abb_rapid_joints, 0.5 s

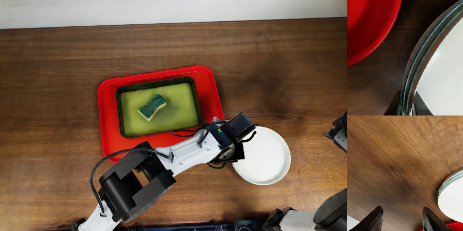R joints -44 89 68 -58 -17 92, 258 -432 148, 34 9 -94, -70 69 -18, 37. L joints -58 123 84 -31 11 -60, 224 -167 31, 0 -37 -93, 2 -93 37, 10. Camera 27 26 909, 36 -2 -93, -5 -100 0
T_ROB_R: MoveAbsJ [-44.4,89.0,67.7,-58.4,-17.4,91.9], vmax, fine, tool0;
T_ROB_R: g_MoveTo 36.7;
T_ROB_L: MoveAbsJ [-57.9,123.3,84.0,-31.3,11.4,-59.8], vmax, fine, tool0;
T_ROB_L: g_MoveTo 9.8;

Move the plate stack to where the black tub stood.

T_ROB_R: g_MoveTo 37.1;
T_ROB_L: MoveAbsJ [-57.6,118.7,88.8,-38.6,11.2,-59.9], vmax, fine, tool0;
T_ROB_L: g_MoveTo 0.0;
